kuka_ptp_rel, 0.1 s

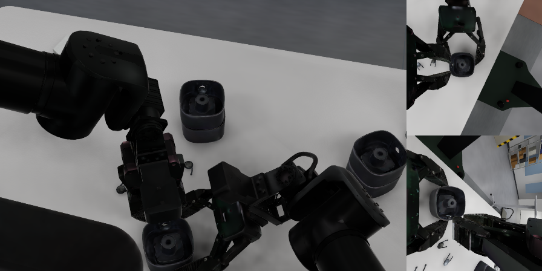R joints -39 -21 54 -53 -6 -19 75, 377 11 8, -33 75 -57, 91 41 0, 82. L joints -95 21 -121 -92 7 3 -59, 409 29 68, -9 -5 -100, -44 90 0, 26. Camera -13 -144 951, 55 13 -83, 23 -97 0

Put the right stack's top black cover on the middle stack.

R: PTP_REL {A1 -0.03, A2 -0.54, A3 -0.10, A4 -1.52, A5 -0.14, A6 1.20, A7 0.05}
R: GRIP(41.5)
L: PTP_REL {A1 1.01, A2 3.72, A3 2.15, A4 -3.08, A5 0.92, A6 5.99, A7 1.47}
L: GRIP(27.0)
